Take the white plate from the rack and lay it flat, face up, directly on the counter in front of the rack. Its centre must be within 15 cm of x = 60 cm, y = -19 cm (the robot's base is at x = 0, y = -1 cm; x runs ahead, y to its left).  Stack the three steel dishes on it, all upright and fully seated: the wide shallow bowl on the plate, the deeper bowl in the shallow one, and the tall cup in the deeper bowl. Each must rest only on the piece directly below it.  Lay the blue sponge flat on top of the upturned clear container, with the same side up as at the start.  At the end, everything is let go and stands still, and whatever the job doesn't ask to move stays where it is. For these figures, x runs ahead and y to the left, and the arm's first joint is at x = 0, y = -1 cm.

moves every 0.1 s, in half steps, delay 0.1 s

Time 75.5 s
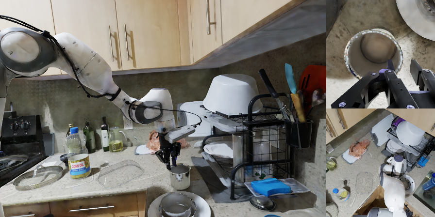C507 R499586437508599507424510436031e405468375

hold
hold
hold
hold
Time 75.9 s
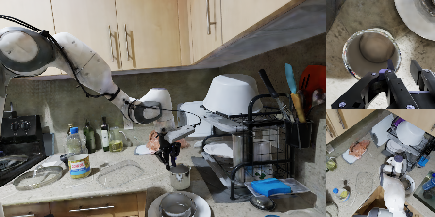C507 R499586437508599507424510436031e405468375

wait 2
R504518502
R504538502
R506548503
R511554507
R515554508
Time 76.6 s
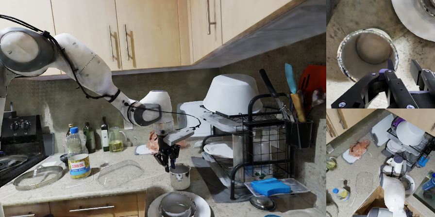C507 R498589436507600506424509436031e405468375

R515552510
R515538510
R515526510
R515516510
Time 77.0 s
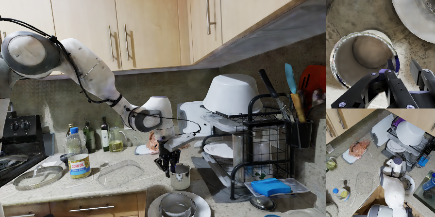C507 R498595436507600506424509436031e408470377

R515510510
R515510510502500498470
R515510508502500498470
R513510509502500498472
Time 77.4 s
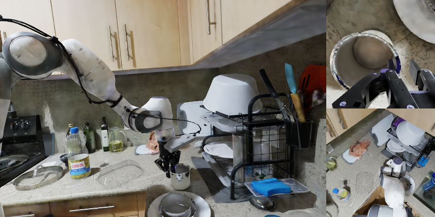C507 R498595437507600506424509436023e408470377

R511508507502500500482
R509506505500500500492
R506504503
R504504502
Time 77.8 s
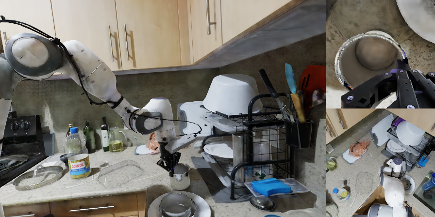C507 R499596437508599507424511436003e409471378

hold
hold
hold
R498502498
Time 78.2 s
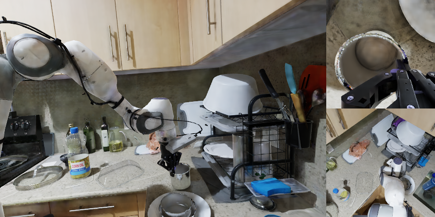C507 R500596438508599507424511436003e409471378

R498504498
R495488494
R495472489
R493450473
R489428457
R487404439
R480386426
R475406440
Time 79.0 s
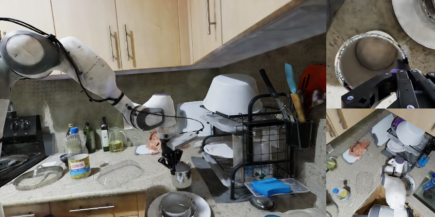C507 R501591433507600506423510436003e407469375

R469434457
R469462475
R470478485
R475482489
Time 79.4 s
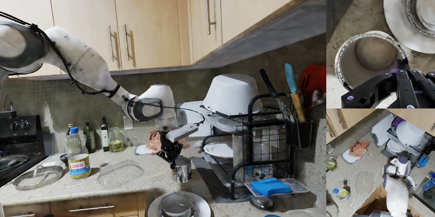C507 R501583428508600506423510436003e402466371

R477480491
R481478492
R485482494
R490488497
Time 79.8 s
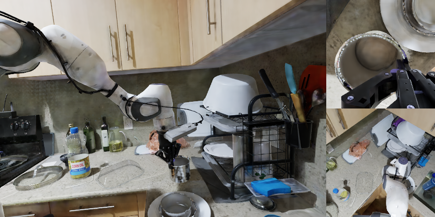C507 R499582427508600506424510436003e401465370

R494496501
hold
R502506504
R504506504
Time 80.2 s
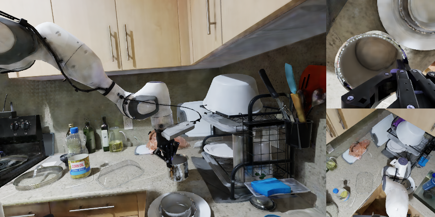C507 R497580426508599507424510436003e399464369

R506504503
R506504503
R506504503
R506504503
R506504503
R506502503
R506500503
R508498503
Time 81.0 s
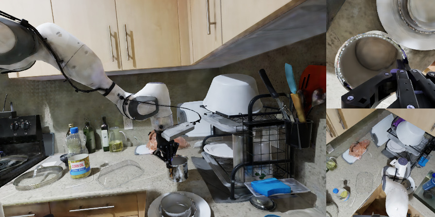C507 R497581426507600506424510436003e399464369

R506498503
R506498501
hold
hold
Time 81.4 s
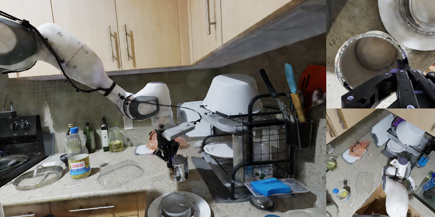C507 R498581427508599506424510436003e399464369

hold
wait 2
R495496454498510502498e486492483
R480490357496536504497e454476449
R452486268493560509498e416464419
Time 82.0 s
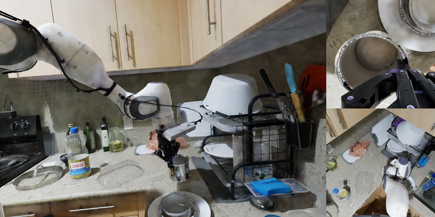C507 R499581425508600506422510438003e399464368

R447482295495550507498e417464425
R430478323494542505498e408466432
R437480404494524501498e425476456
R446488454494514501498
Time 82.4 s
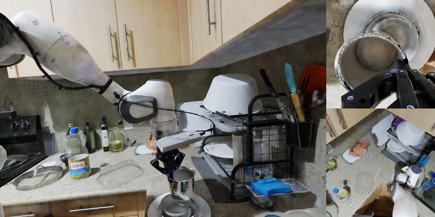C507 R496580396504600504409505458003e393461360

R460492480494506499498
R470496487494504499498
R476496487494502499498
R480496484494502499498
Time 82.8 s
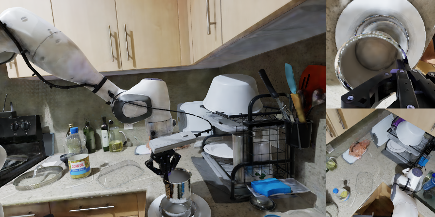C507 R493579394504600504408505461003e389460358

R482494486
R487494489
R491496495
R496498498
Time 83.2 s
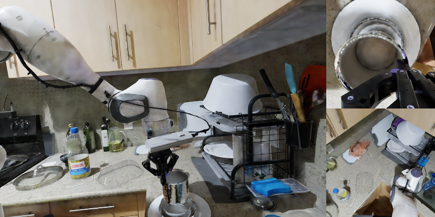C507 R491579392504600501408505462003e387459358

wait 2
R504502502
R504502502
R504502502
R504502502
R504502502
R504502502
R504502502
R504502502
R504502502
R504502502
R504500502
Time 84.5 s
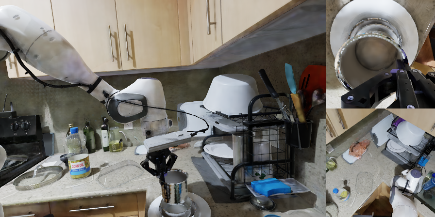C507 R490578392504600501408505462003e387459357

R504500502
R504498502
hold
hold
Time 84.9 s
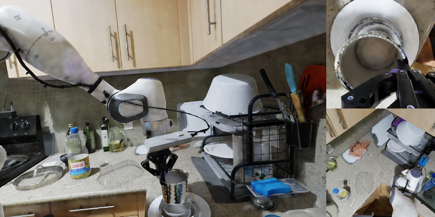C507 R490579392504600501408505462003e387459357

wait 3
R500518500
R502536500
R502548500
R504554500
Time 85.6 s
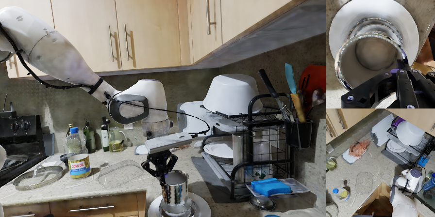C507 R490580392503600501408503462003e388459358

R504554500
R502552500
R500548500
R498546498
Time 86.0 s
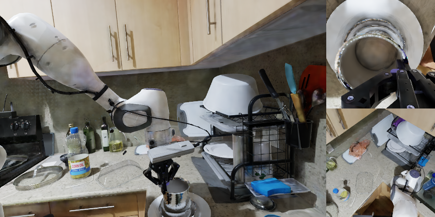C507 R491588392503600500408502462003e393461360

R498532498
R498520498504500496498
R498510498506500495498
R498504498506500495498
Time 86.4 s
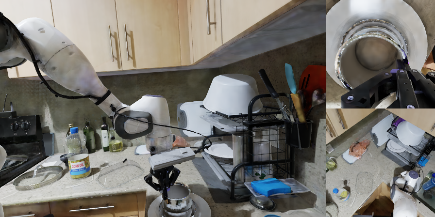C507 R491592392502600500408502462003e396462361

R496502498506500495524
R496504498506500495524
R494502499504500498522
R492502497504500500512
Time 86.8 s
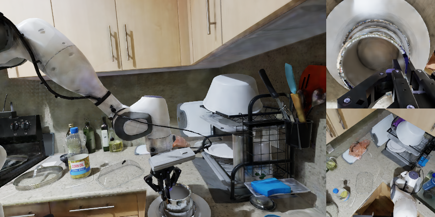C507 R492593393504600500408504462019e396462361

R492498499
R494496499
R496494498
R498496500
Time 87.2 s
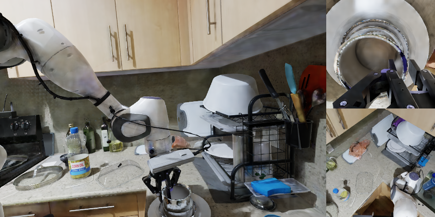C507 R491593392504600502408505462026e395461361

hold
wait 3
R500482500
R500462500
R516438500498500500526
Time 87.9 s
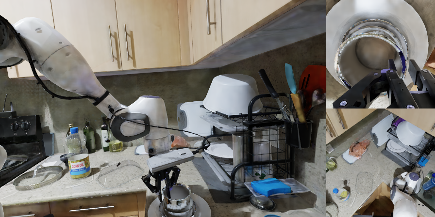C507 R491592392505600502408505462026e394461360

R530418501498500502526
R530432501498500502524
R524456499498500502515
R514482496496500502505
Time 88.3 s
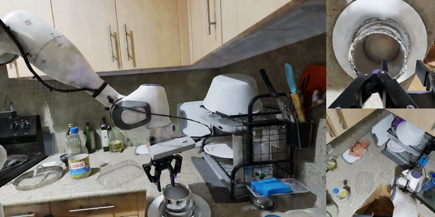C507 R493582393506600503408506462050e391460359

R508496495
R506500495
R508500495
R508500497
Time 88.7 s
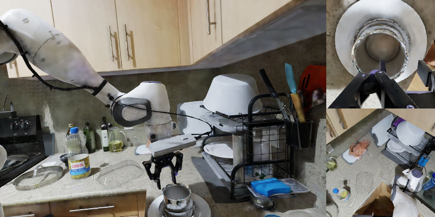C507 R494581393505600503408506462052e390460359

R510500497
R510502497
R508504497
R504504498
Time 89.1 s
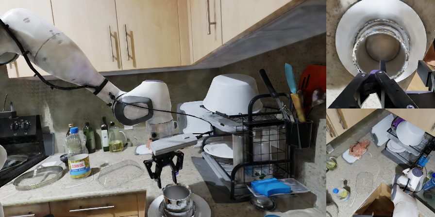C507 R494581393504600502408505462052e391460359

hold
hold
hold
hold
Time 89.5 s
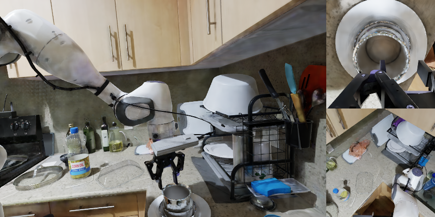C507 R495581392504600501408504461052e392460359

hold
R511496505510514501500
R523494509521526504500
R534494514531536505500
R542496517535540506500
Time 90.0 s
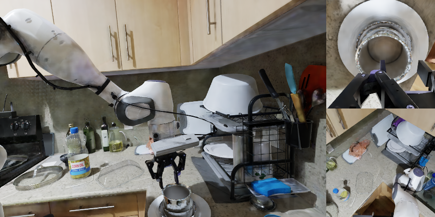C507 R496580393504600505405505468052e392460359

R546498517537542508500
R550498518537542508500
R552498518537542506500
R552496518537542506500
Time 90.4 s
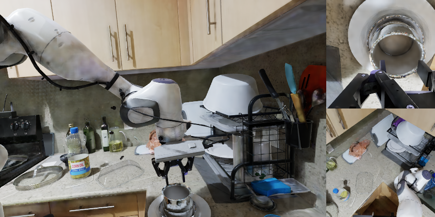C507 R502579394503598521401505491052e396461359

R552496518537542506500
R554494516537542506500
R556494514535544506500
R558494512535544506500
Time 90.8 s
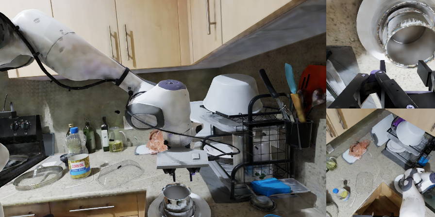C507 R509578396506593536401502513052e400463359

R557494510535546506500
R559494509535546506500
R559496505535546504500
R561496503535548504500
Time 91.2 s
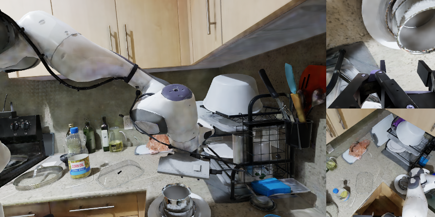C507 R516577398512586549406494534052e403464359

R563498501533548504500
R564498499533548504500
R566500497531548507500
R566500495531550507500
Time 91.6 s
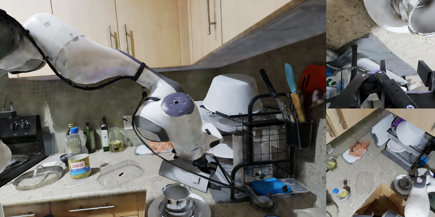C507 R523576398521577559416483552052e407466359

R566502493531550507500
R565502491531550507500
R565504489531550507500
R565506487531550507500
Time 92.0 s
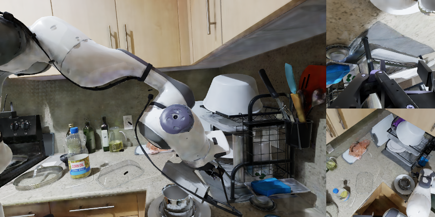C507 R531575398532569565431470566052e410468359

R564508483531550507500
R562510481531550507500
R562510479531550509500
R562512477531550509500
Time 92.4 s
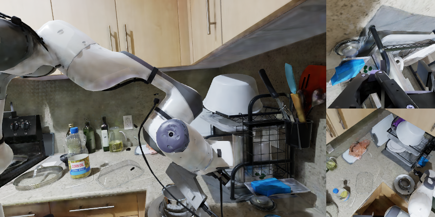C507 R539574397545559567448456573052e414470359

R560514475529550509500
R559516473529550511500
R557518473529550511500
R557520471531550511500
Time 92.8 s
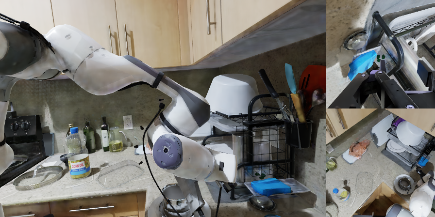C507 R547574395557550565467442574052e418472359

R555522470531550511500
R553524468532550513500
R553526466530550513500
R551528466530550515500
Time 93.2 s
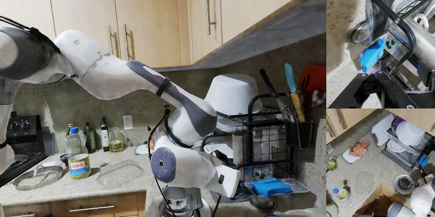C507 R555575392569542559485429568052e421475360

R549530466532550515500
R547532467532548515500
R533530472521536512500
R527530473519532512500
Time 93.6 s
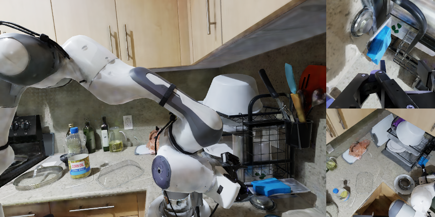C507 R562576389579536550502418557052e425478360

R525528473517532512500
R523526473517532512500
R518526478513526511500
R514528480513524511500
